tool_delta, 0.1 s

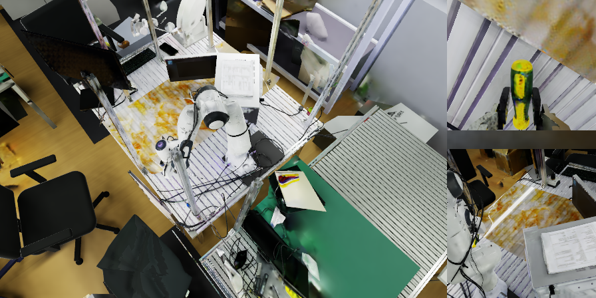R -299 1707 724, 13 99 -4, 28 0 96, 27. Camera 1745, 0 89 46, 100 0 0

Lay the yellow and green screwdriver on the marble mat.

R500500497500500500473
